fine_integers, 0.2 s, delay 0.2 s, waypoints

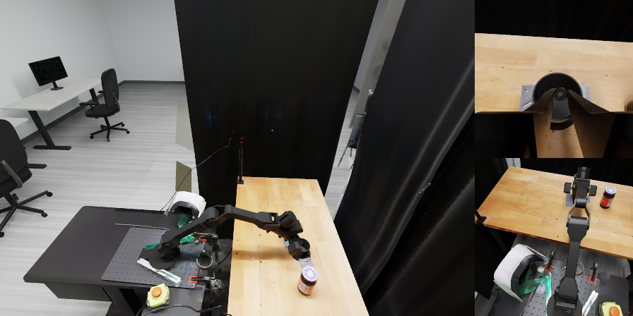R 656 104 98, 74 11 -66, 16 -99 1, 16. Camera 426 -616 1076, -10 82 -56, 99 12 0
65622,10364,9764,-27991,-2288,-12729,1608

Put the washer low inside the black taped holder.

66416,10442,8943,-27957,-2299,-12752,1165
